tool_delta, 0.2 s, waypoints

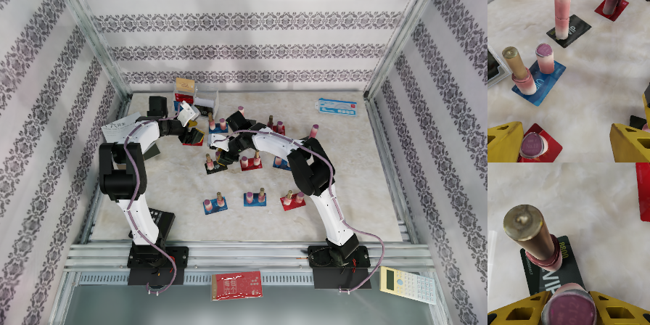R -108 904 542, -66 75 2, 2 -1 100, 24. L -190 841 631, 68 62 40, 55 -6 -83, 59. Camera 957, -1 87 50, 100 2 0

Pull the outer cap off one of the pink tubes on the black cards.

R484494511502497500476 L554462523536495477499
